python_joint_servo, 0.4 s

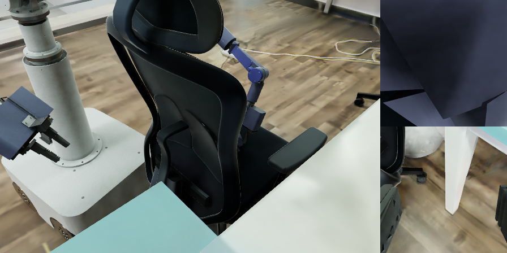R joints 9 26 3 -138 17 55 63, 374 -299 875, 63 34 -70, 48 -88 1, 41. L joints 2 85 -63 -24 -47 67 104, 495 380 505, -8 -36 -93, -98 19 1, 82. Camera 906 -510 1353, -46 62 -64, 80 60 0
right.servo_j([0.159, 0.454, 0.054, -2.401, 0.298, 0.958, 1.094])
right.gripper.move(0.041)
left.servo_j([0.040, 1.483, -1.102, -0.418, -0.824, 1.174, 1.822])
left.gripper.move(0.082)

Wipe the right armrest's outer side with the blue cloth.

left.servo_j([0.029, 1.495, -1.103, -0.377, -0.827, 1.153, 1.839])
